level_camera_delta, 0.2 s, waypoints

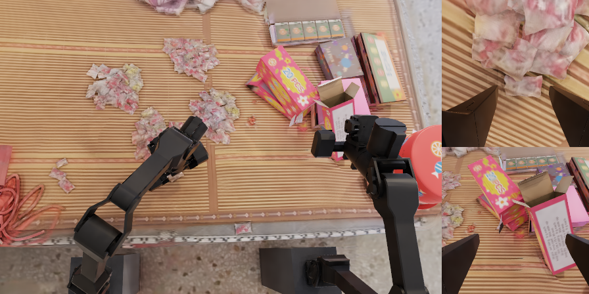R 388 757 280, -4 69 72, 100 1 4, 86. L -17 981 214, -2 100 -3, 85 3 53, 51. Camera 1012, 11 95 28, 99 -12 0

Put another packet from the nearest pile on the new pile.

R500500500500500500500 L500500499500501500499
